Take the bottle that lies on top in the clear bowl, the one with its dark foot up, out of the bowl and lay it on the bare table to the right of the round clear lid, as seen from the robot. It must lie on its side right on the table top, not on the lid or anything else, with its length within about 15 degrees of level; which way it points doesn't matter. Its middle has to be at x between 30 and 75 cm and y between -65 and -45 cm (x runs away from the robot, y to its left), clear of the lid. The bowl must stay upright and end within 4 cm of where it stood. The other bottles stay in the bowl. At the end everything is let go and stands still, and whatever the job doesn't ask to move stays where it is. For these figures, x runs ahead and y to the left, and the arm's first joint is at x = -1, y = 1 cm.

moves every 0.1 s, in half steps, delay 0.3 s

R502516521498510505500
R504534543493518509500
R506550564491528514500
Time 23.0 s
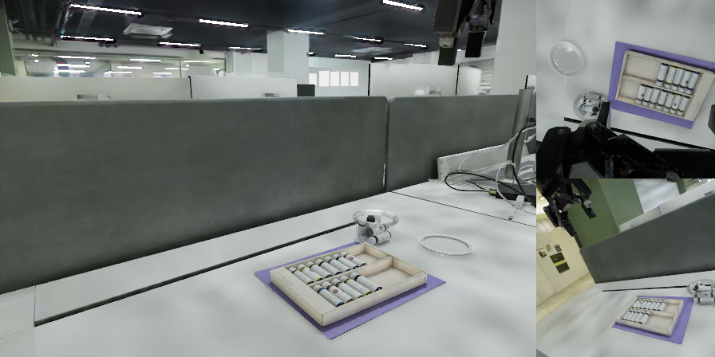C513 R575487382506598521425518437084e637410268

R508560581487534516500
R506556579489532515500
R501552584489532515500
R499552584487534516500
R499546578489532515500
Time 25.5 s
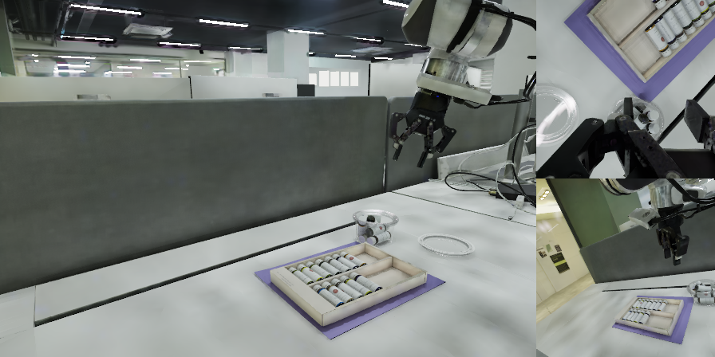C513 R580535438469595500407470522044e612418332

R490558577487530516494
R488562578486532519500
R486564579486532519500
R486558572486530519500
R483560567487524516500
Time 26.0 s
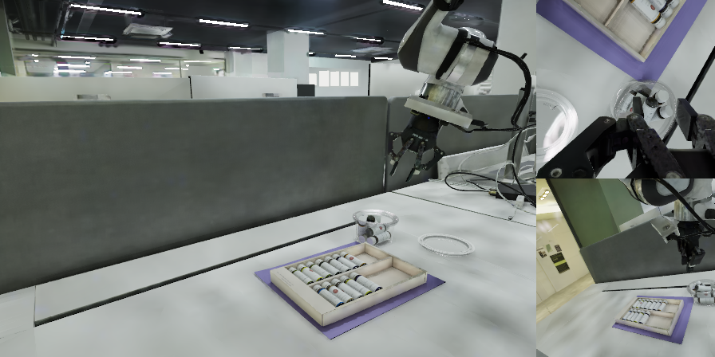C513 R581548452461592502417464544032e610429346

R481558561488520513500
R479552556492516512500
R481544549492512512500
R484528536495508509500
R484522530495506509500
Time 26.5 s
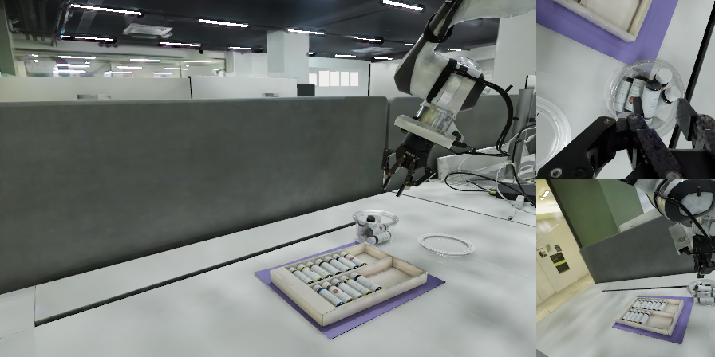C513 R580560462456590503427462557032e610440356

R484518524496504506500
R482516520496502506500
R483518517496502506500
R484516515496502506500
R486516514496502506500
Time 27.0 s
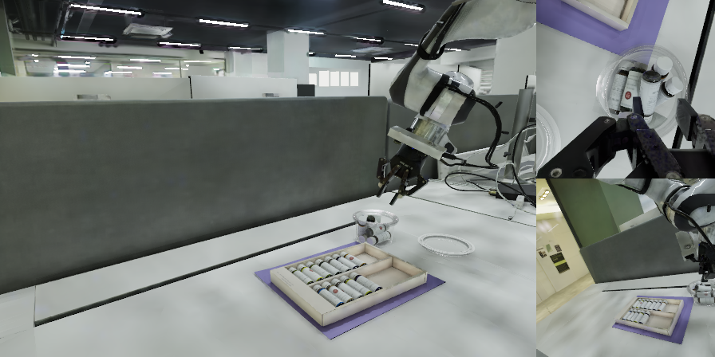C513 R579566466454589504430461560032e610447361

R486516514496502506500
R488514513496502506500
R489508511496502506500
R490502508496502506500
R492498507498502505500
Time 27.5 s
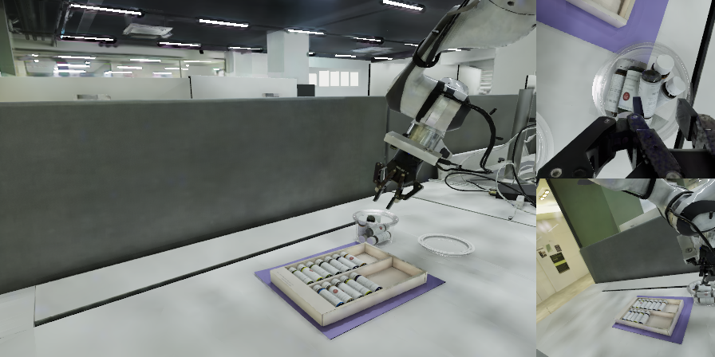C513 R577569468454589503429462559032e609450362

R493496505498502505500
R495498504498502505500
hold
hold
hold
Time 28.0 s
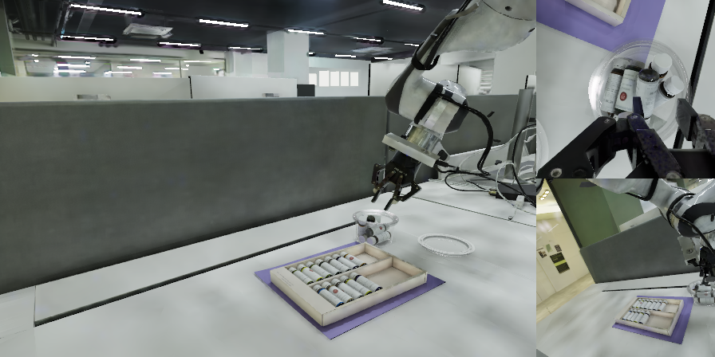C513 R576569469453588503430461560032e609451363

hold
hold
R497506493500504500500
R497514486500506500500
R493526483499508498500
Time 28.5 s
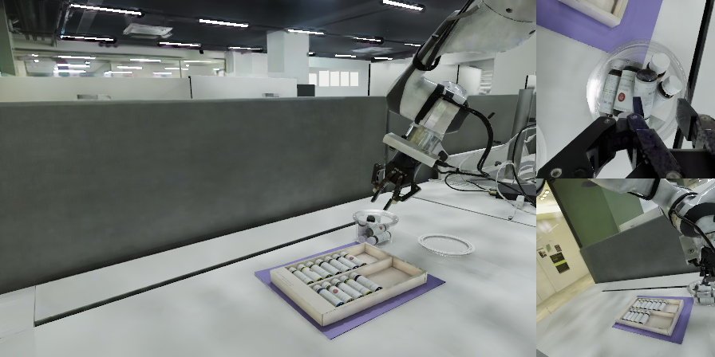C513 R576570469452588503431460561032e610452364

R491534482501508497500
R489540487503506497500
R488540492502504495500
R490536496504504494500
R496526500504504494500
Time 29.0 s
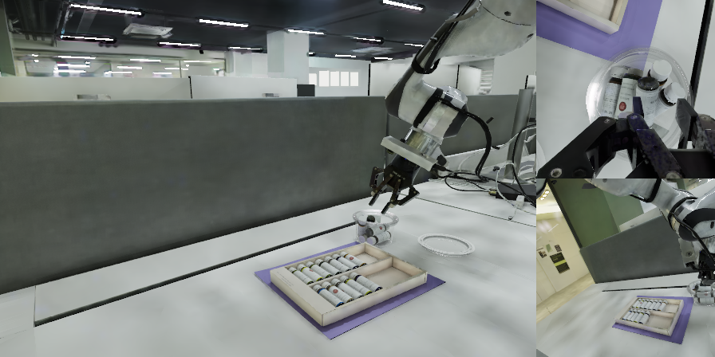C513 R574573467450587502434460563032e610453364

R497520503505502496500
R498518505505502496500
R496518506505502496500
R495520509507502495500
R493522509507502495500
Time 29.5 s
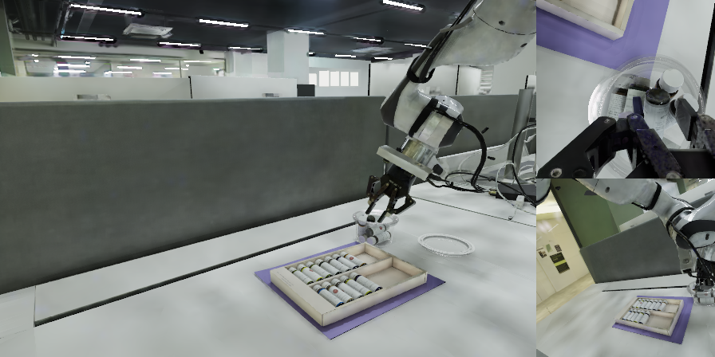C513 R572578466450587502434461564032e609456365

R495520509507502495500
R499514509507502495500
R502510510507502495500
R504506509505502496500
R503504507505500496500
